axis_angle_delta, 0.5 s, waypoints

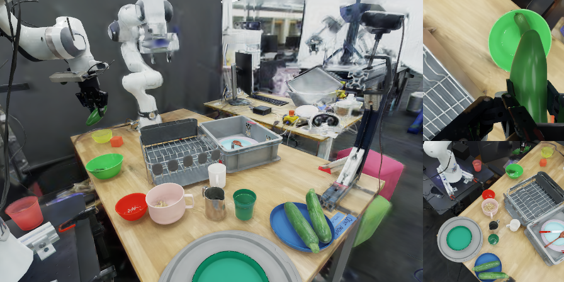R 322 441 292, -1 0 -100, -64 77 0, 36. Camera 241 -523 534, 50 75 -43, 82 -58 -5

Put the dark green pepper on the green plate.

position: 14.0 -15.8 -5.1; rotation: 0.05 0.24 -0.97 32.2; gripper: 3.6
